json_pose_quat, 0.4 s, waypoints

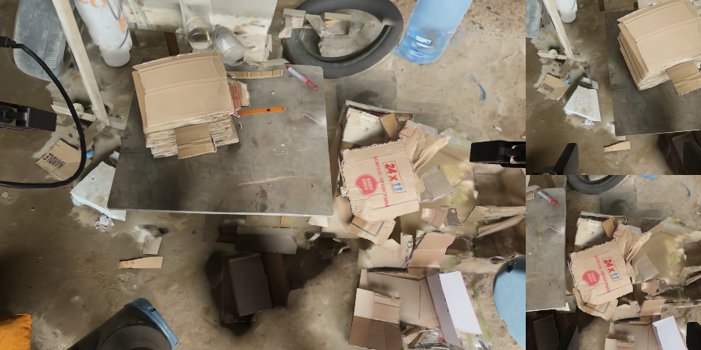R 374 -373 436, 50 -1 -86, -2 -100 0, 87. L 374 366 440, 51 3 -86, -1 -100 -5, 87. Camera 35 -30 923, 50 3 -87, 8 -100 1
{"right": {"position": [0.374, -0.373, 0.436], "rotation": [0.002, 0.965, -0.010, 0.260], "gripper": 0.087}, "left": {"position": [0.374, 0.366, 0.440], "rotation": [0.021, -0.965, 0.011, -0.263], "gripper": 0.087}}

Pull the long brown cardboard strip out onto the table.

{"right": {"position": [0.372, -0.341, 0.411], "rotation": [-0.036, 0.976, 0.003, 0.213]}}
